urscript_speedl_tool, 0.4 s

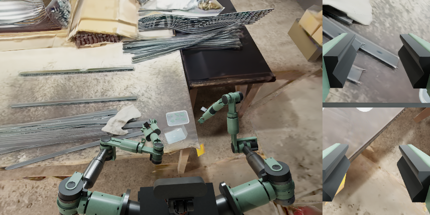R 259 1188 679, -23 95 19, 63 0 78, 48. L -122 1169 636, -26 61 75, 80 -30 52, 42. Camera 1321, -2 84 55, 100 2 0

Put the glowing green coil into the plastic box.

speedl(in_tool([0.000, 0.000, 0.000, 0.00, 0.00, 0.00]), a=5) # right
rq_move(92) # right
speedl(in_tool([-0.022, -0.107, 0.019, 0.67, -0.80, -0.51]), a=5) # left
rq_move(105) # left
